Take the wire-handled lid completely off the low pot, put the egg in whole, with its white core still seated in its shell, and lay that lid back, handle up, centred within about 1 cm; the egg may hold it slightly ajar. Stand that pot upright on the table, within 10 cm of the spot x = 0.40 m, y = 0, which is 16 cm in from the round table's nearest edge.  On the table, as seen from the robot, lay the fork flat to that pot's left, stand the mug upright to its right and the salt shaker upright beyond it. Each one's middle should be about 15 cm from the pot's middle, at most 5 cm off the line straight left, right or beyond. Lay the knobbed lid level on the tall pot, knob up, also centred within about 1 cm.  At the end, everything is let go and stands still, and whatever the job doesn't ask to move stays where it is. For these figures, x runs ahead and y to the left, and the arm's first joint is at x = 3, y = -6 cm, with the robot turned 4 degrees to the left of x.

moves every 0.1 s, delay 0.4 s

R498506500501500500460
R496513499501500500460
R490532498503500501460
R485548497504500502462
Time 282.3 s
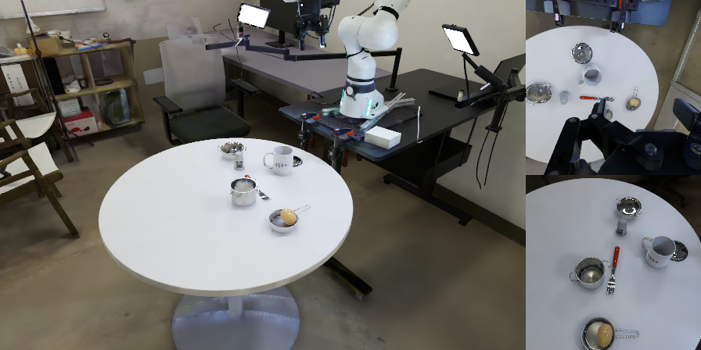C532 R540580593509595470565472430087e637510674

R479569498507499502472
R476583499509499502482
R475592501510498502492
R476596502511498502500
R478598505511497502500
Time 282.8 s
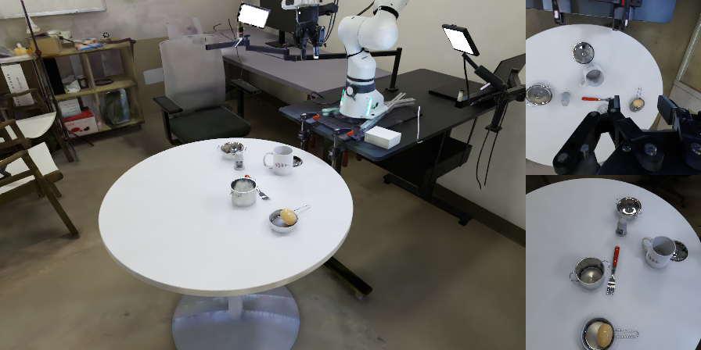C532 R537591591508596472564474428044e631506670

R480599507512497502500
R483600510512497502500
R486601511512497501500
R489600513511498501500
R490599515511498501500
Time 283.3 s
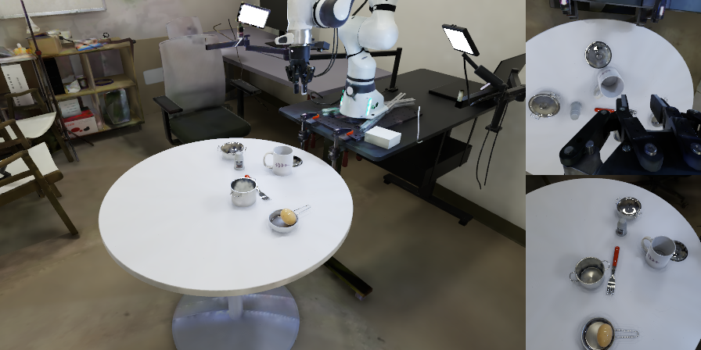C532 R530625591503598482565484425036e609495653

R489588514511497502500
R491580511510497502500e413551423
R493564506508497501500
R494548504505498500500
R492528501
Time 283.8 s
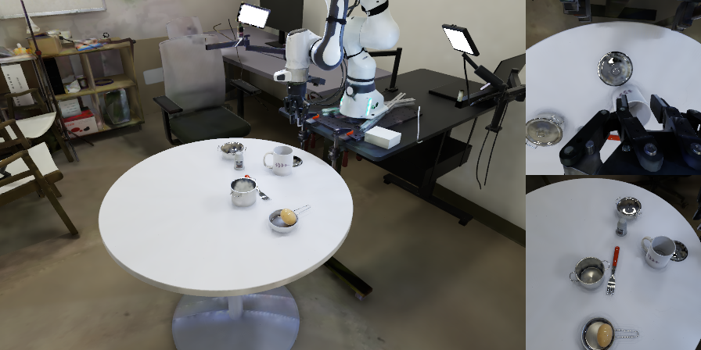C532 R529657596501600493565494424036e578495624

R492513499
R492503498
R493498497
R494497497
R495497498
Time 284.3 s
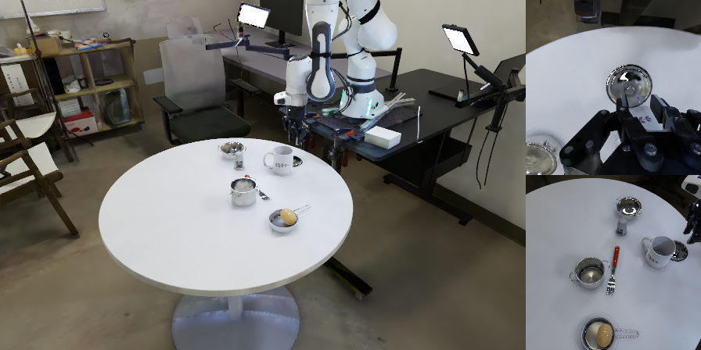C532 R529675598501600501567501426036e559507608

R496497499
R497498500
R499498500
hold
hold
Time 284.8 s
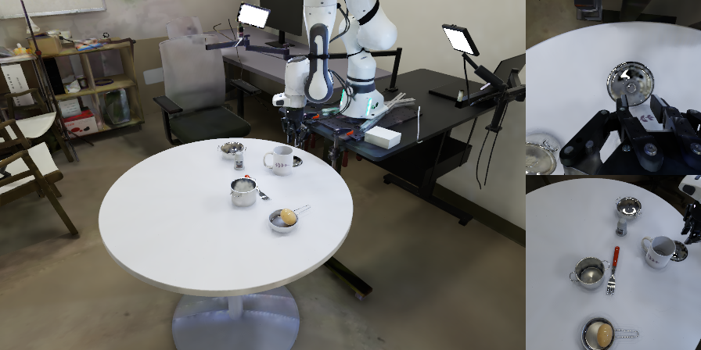C532 R527675597500600501567501426036e558508607

hold
hold
hold
hold
hold
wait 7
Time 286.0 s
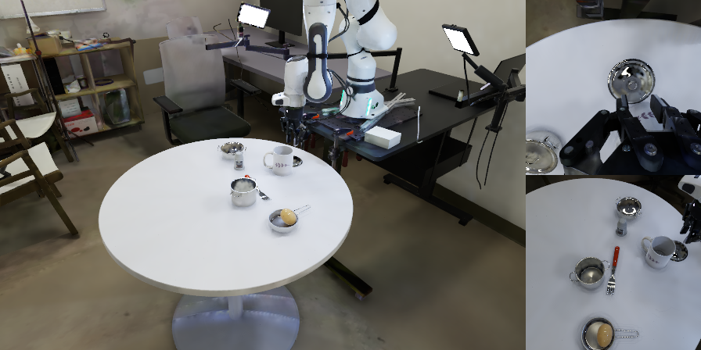C532 R527674597500600500567500426036e557508608

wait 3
R500507499
R500514498
R500529499
R499544502
R498550503
R496553501
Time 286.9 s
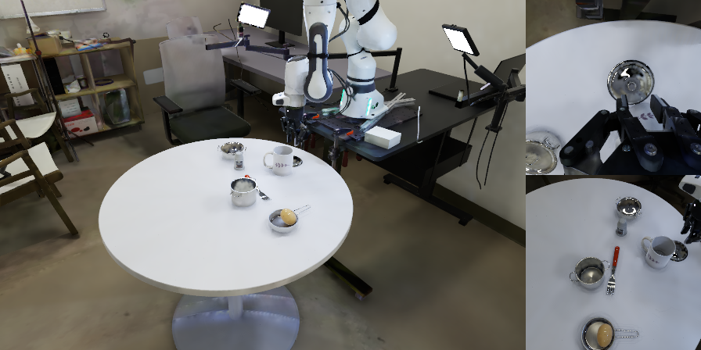C532 R527674597500600500567500426036e555510608

R495545498
R495536495
R495525494
R496517494
R496512495
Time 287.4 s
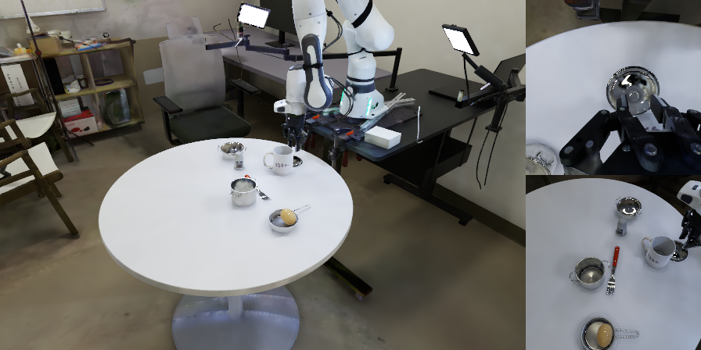C532 R528686599500600501566501425036e544518610

R496510496
R496510497
R496510498
R497509499
R499508499
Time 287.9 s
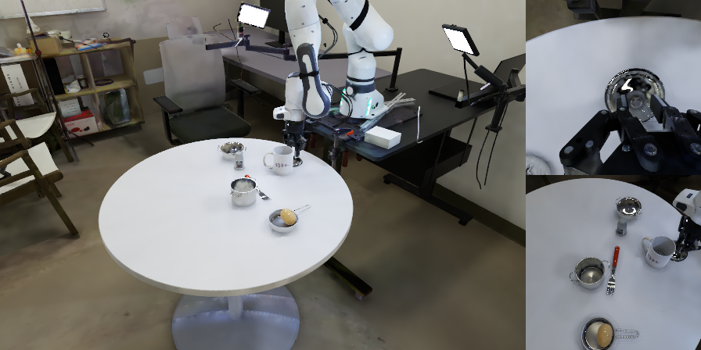C532 R528689598500600501566501425036e539524610

R500505499
R500502499
hold
R500498499
R500497500
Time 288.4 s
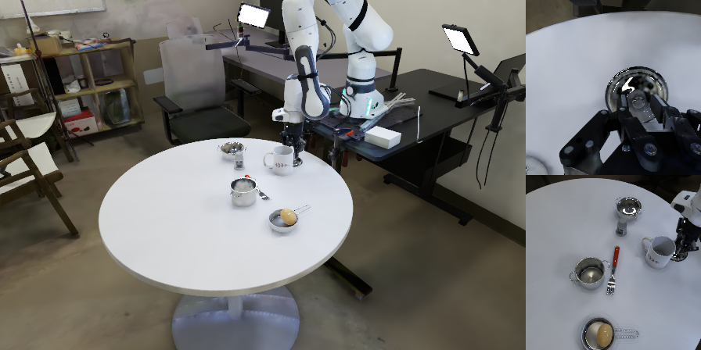C532 R527691597500600500567500426036e537526611

R500497500
R500497500
R500497500
R500497500
R500497500
R500497500
R500498500
R501498501
R502499501
R502499501
R502499501
R502499501
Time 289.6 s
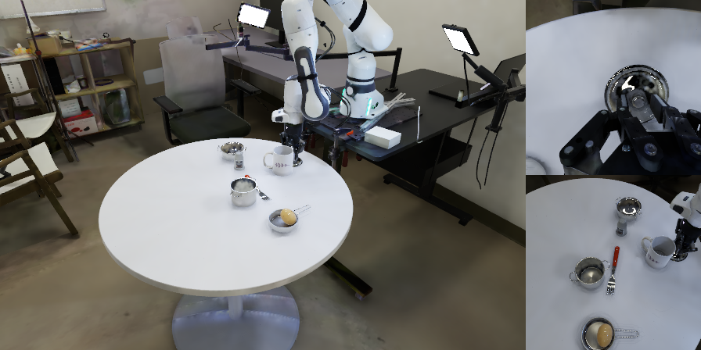C532 R527691597499600500568500426036e537526611

hold
hold
hold
hold
hold
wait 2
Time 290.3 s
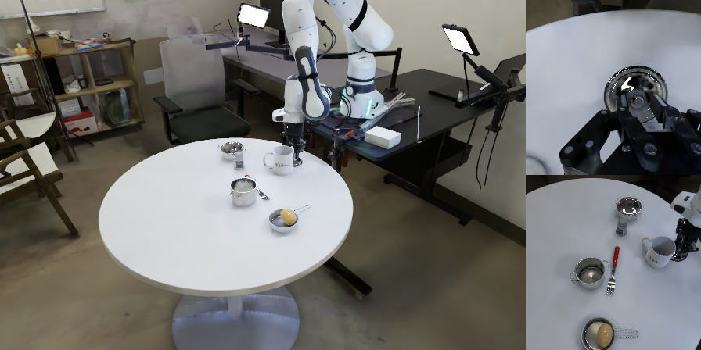C532 R527691597500600500568501426036e537526611

R500501500500501499464
R500501500500501499464
R499500500500500500467
R498500499500500500477
R499501499500500500485
R499501499500500500485
R499501500500500500485
hold
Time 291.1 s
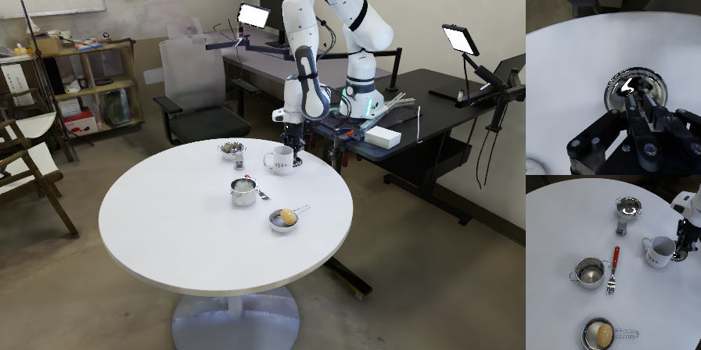C532 R527691597500600500567500426015e537526610

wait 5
R501499501
R502497501
R507497504
R512497507
R512497507
R510497507
R506494505
R503492503
R502480501
R501469501
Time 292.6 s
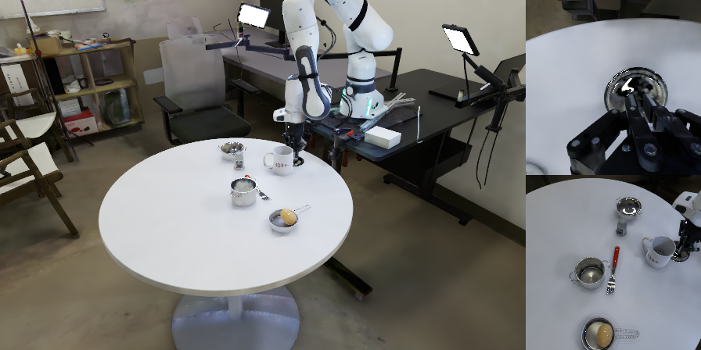C532 R530691599502600501566499425015e538525611

R502450500
R503435500
R501422498
R501414495499497502490
R498417481498498502490e605436533
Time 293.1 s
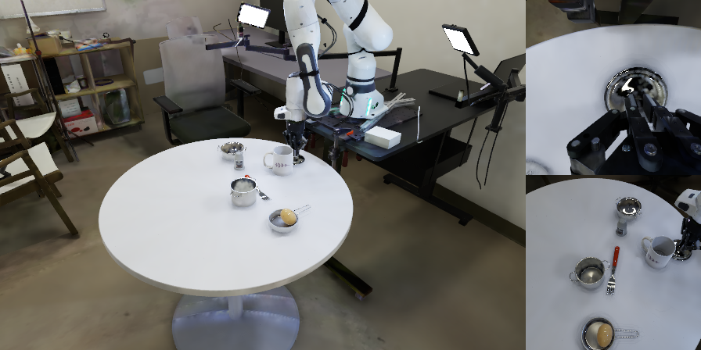C532 R530687599502600501566500425015e544520611

R496421471e582448556
R486439455498498499490e554467538
R475454439499497498490e531484516
R463470428499496499490
R451486425501496500490
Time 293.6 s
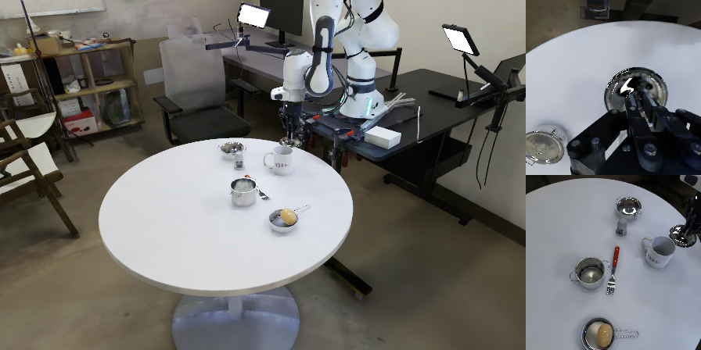C532 R524663595499600501569502427015e570502609

R443506430503495501490
R439522432505495502490
R439534431505495501490
R438541430505494501490
R437536429505494501490
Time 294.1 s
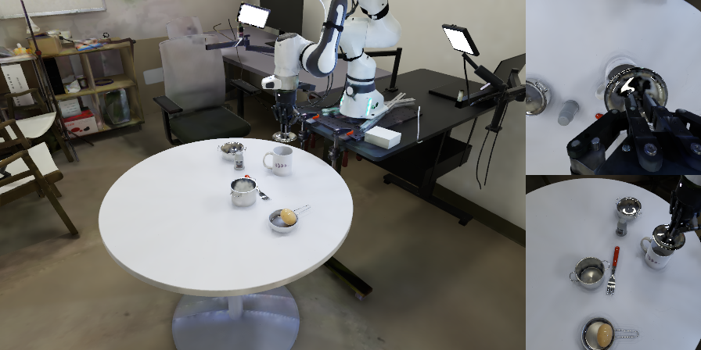C532 R512649567501600495572496431015e577500607

R436530429504493500490
R440523433503494500490
R443519438502495500490
R455518454502497500490
R465518467503498500490
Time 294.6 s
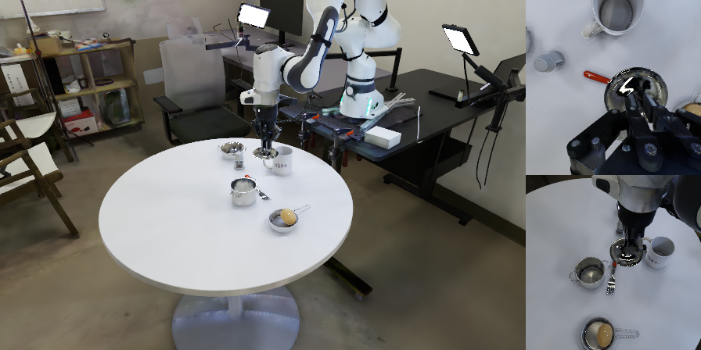C532 R495655543500600498576499435015e571512591

R477518483
R484517493e484519495
R489515500e487513498
R492513504
R493511506503501501490
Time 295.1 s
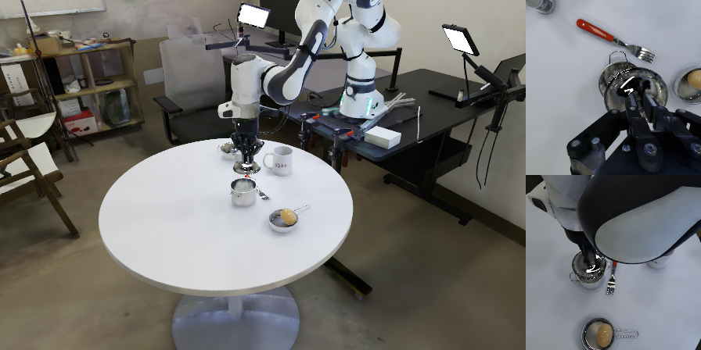C532 R482656525501600498580498440015e564524581

R494511506503501501490
R495511504
R496508503
R497505501
R498501499
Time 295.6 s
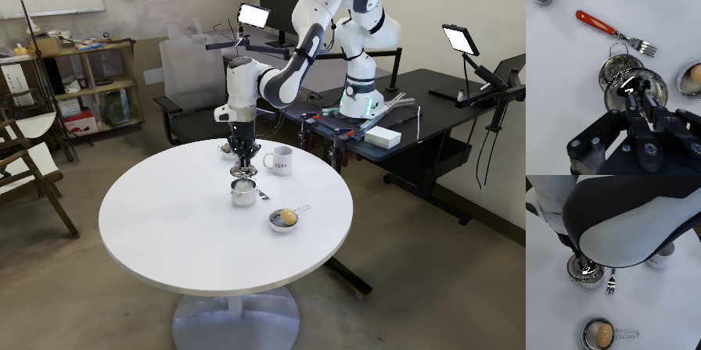C532 R480658524501600499580499439015e562527580

R499499498
R499498499
hold
hold
hold
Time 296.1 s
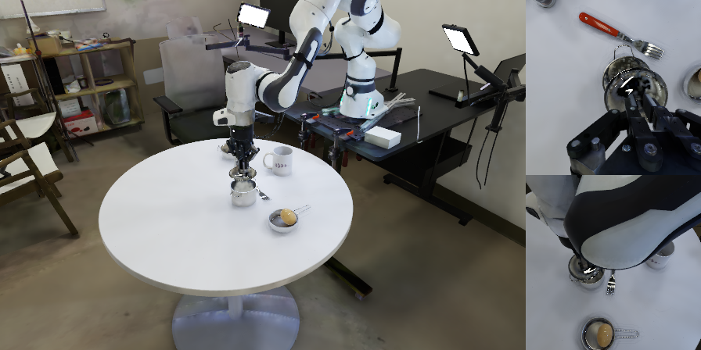C532 R479660525501600501579500439015e561529580

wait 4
R502506507
R502512512
R503524513
R503534510
R502537505
R501536501
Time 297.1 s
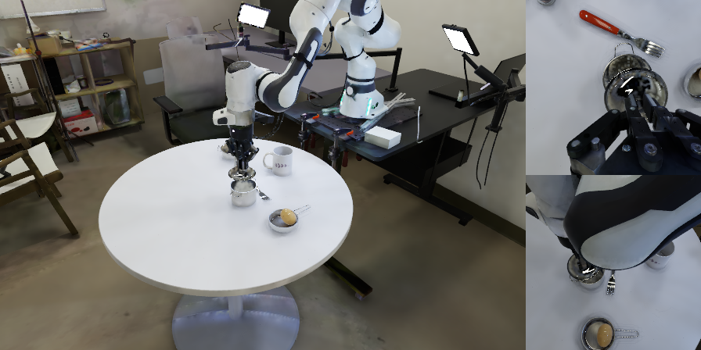C532 R479661525500600501579501439015e560530579

R500528498
R499519496
R498510494497498499490
R498504493497499499490
R498502493497499499490
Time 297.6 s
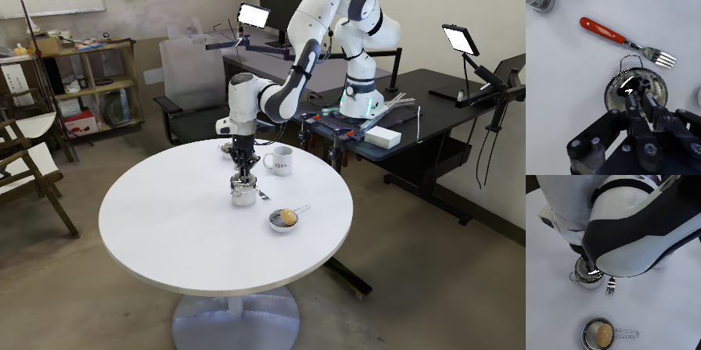C532 R480672530499600502579502438015e559533578

R498502493497499499490
R498502493497499498490
R499502494497499498490
R499502495
R499503497
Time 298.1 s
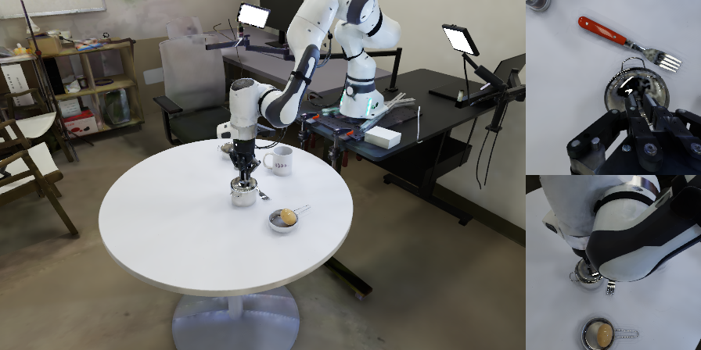C532 R480674530499600502579503438015e558535578

R500502499
hold
hold
R502501501
R502501501
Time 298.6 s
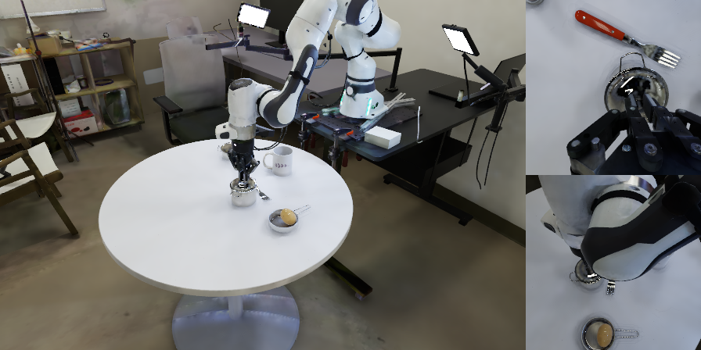C532 R479674528500600499579500439015e557536578

R502501501
R502501501
hold
hold
hold
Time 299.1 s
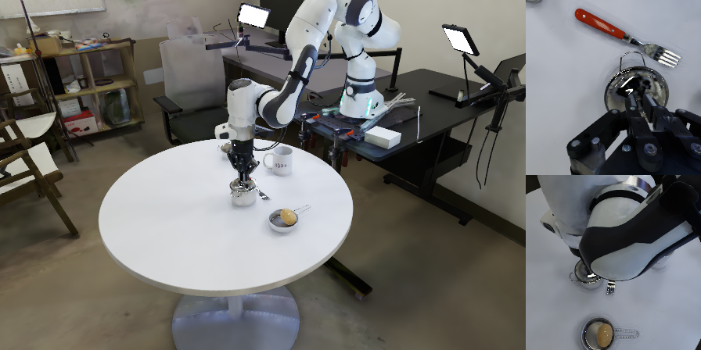C532 R479674528500600500579500439015e557536577

hold
R501500501501500500525
R501500501501500500525
R501500500501500500525
R499499499500500501516
R498498499500500501506
R498497499
R498497499
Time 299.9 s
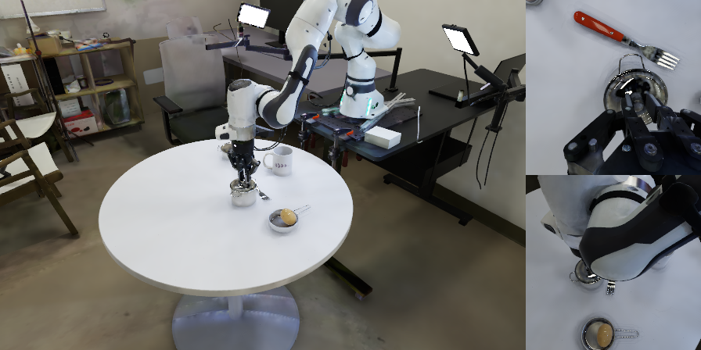C532 R480675528501600500579499439034e557536577

R498497499
R498498499
R499498500
R499499501
R499499501
R499494502
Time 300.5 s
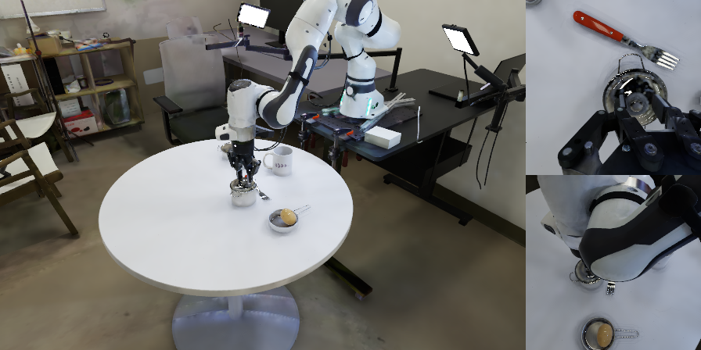C532 R480675528501600500579499439040e557536577

R499490502
R501480505500494501500
R504471509500488500500
R509473521500474500500
R515478532501463499500
R519486542501453499500
R521491547500446499500
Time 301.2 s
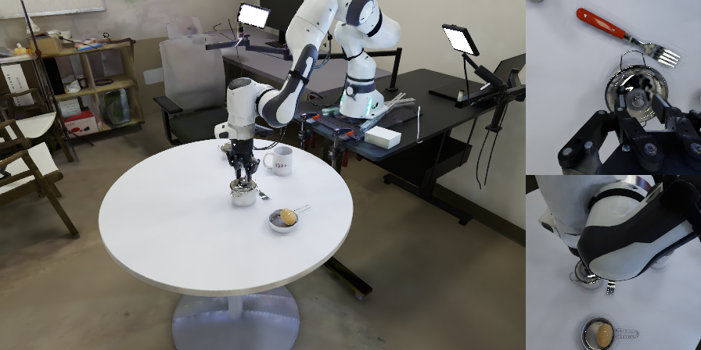C532 R479671528499600500583500444040e557533579

R522497547499443499500
R523499547499442499500
R521510540499450499500
R519520533499457499500
R515522521499470499500
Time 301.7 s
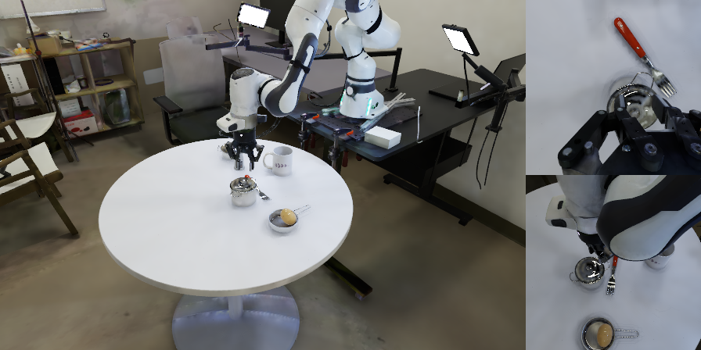C532 R481669539499600501600501494040e556527585

R511520512499480500500
R506513505499488500500
R504507501499492500500
R502503500499495500500
R501501500499496500500
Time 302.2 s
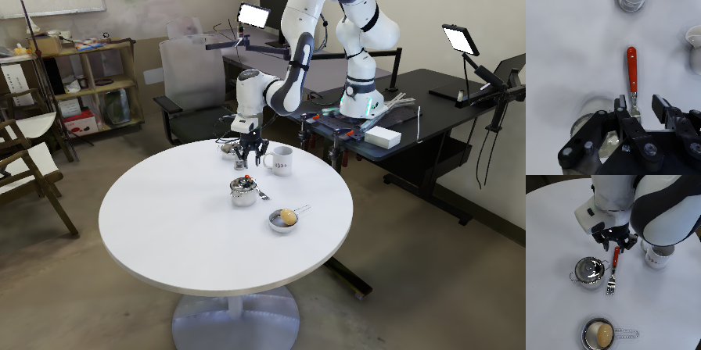C532 R487676551500600501591499541040e552524591

R500501501499497501500
hold
hold
R501501502
hold
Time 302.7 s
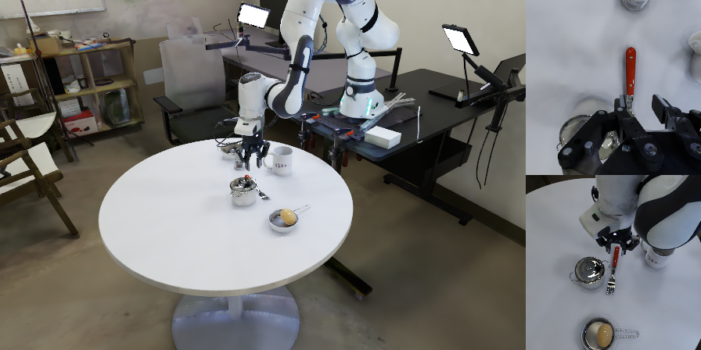C532 R487677551500600500589499545040e551525592

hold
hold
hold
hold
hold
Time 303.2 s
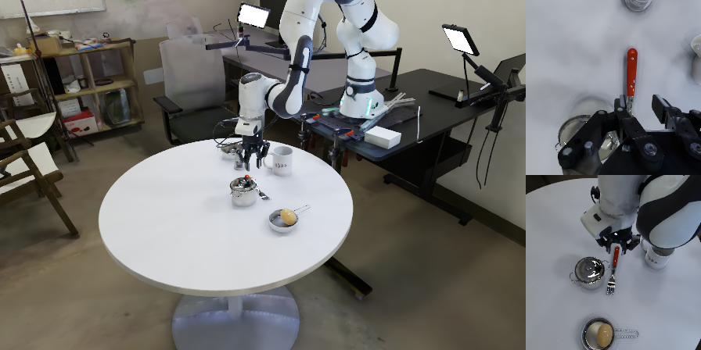C532 R487677552500600500589500546040e550525592

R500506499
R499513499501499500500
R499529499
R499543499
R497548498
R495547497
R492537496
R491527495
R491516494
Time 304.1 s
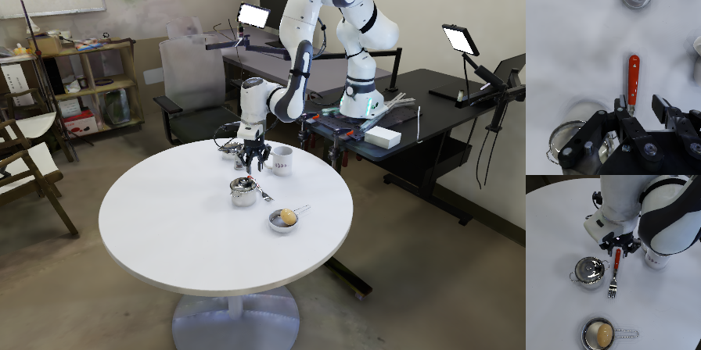C532 R489686553500600501588500547040e548530590

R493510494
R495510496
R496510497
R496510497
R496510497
